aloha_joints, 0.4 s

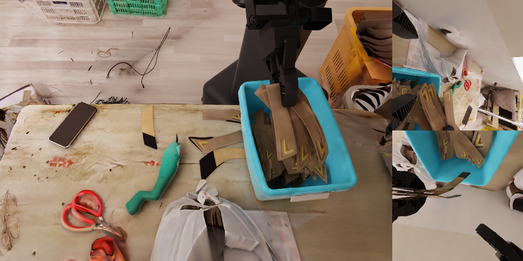R joints -10 -14 68 -120 89 11 45, 282 224 295, 50 76 -42, 14 41 90, 9. L joints 37 11 58 -141 7 41 -70, 267 435 319, 75 -32 -57, -41 -91 -2, 94. Camera 609 315 723, -30 -34 -89, -75 67 0
[0.652, 0.187, 1.020, -2.454, 0.129, 0.721, -1.215, 1.00, -0.175, -0.250, 1.187, -2.092, 1.562, 0.188, 0.792, 0.10]

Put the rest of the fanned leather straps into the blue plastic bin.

[0.652, 0.187, 1.020, -2.454, 0.129, 0.721, -1.215, 1.00, -0.187, -0.173, 1.270, -1.878, 1.591, 0.206, 0.757, 0.00]
